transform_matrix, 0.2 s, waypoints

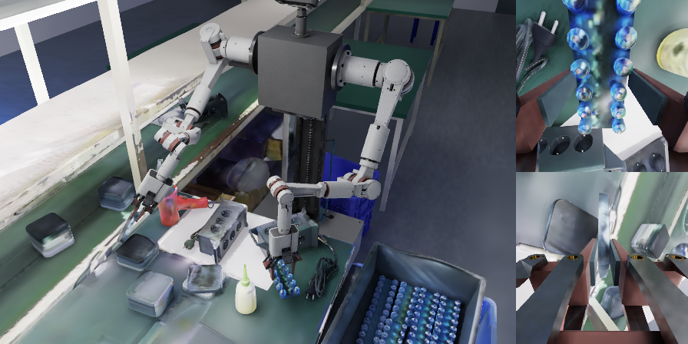R 668 -293 189, 28 -48 -83, 37 -74 56, 13. L 574 218 75, 0 0 -100, 72 -69 0, 60. Camera 1499 621 1166, -73 -39 -56, -47 88 0
right matrix: 0.885 0.374 0.277 0.668 0.465 -0.742 -0.484 -0.293 0.024 0.557 -0.830 0.189; gripper: 0.013
left matrix: 0.691 0.722 -0.002 0.574 0.722 -0.691 -0.002 0.218 -0.003 0.000 -1.000 0.075; gripper: 0.060

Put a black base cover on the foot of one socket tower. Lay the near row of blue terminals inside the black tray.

right matrix: 0.901 0.343 0.267 0.660 0.433 -0.768 -0.472 -0.291 0.044 0.540 -0.840 0.191; gripper: 0.000
left matrix: 0.710 0.705 -0.002 0.576 0.705 -0.710 -0.002 0.229 -0.003 0.000 -1.000 0.084; gripper: 0.048
